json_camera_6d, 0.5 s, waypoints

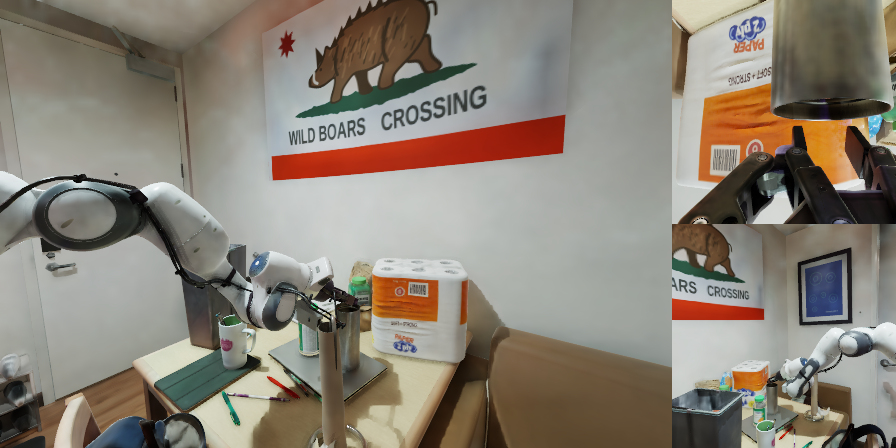R 44 240 850, 66 43 62, -66 -7 75, 35. Camera 566, -2 -99 -11
{"arm": {"position": [0.044, 0.240, 0.850], "rotation": [-0.362, 0.902, -0.237, -0.662, -0.070, 0.747], "gripper": 0.035}}

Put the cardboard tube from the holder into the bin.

{"arm": {"position": [0.011, 0.172, 0.778], "rotation": [-0.454, 0.853, -0.256, -0.618, -0.094, 0.780], "gripper": 0.074}}
